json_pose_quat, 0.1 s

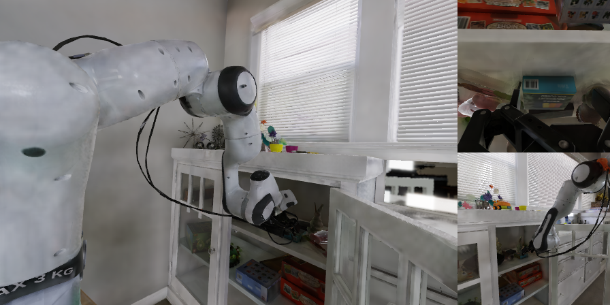R 759 -126 49, 66 -11 -75, 18 98 1, 88. Camera -65 -345 373, 84 55 0, 54 -84 6
{"arm": {"position": [0.759, -0.126, 0.049], "rotation": [0.354, 0.084, 0.931, -0.027], "gripper": 0.088}}

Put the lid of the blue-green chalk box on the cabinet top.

{"arm": {"position": [0.791, -0.135, 0.051], "rotation": [0.372, 0.089, 0.923, -0.036]}}
